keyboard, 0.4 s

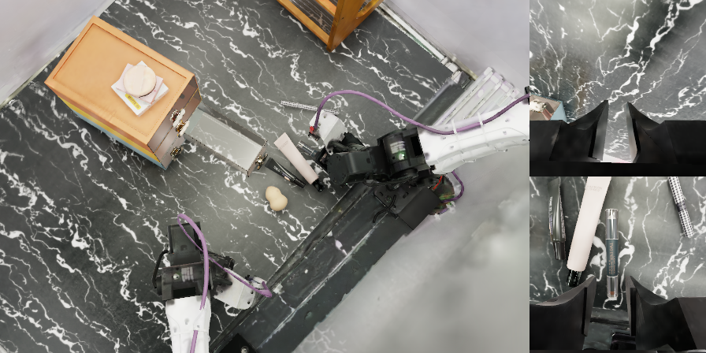R 146 1216 290, -50 78 37, 58 -1 81, 38. L -139 1174 72, 11 98 14, -31 17 -94, 22. Camera 1264, 0 98 20, 100 0 0

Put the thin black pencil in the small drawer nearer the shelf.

R> d3 f10 s2 x1 L> x1
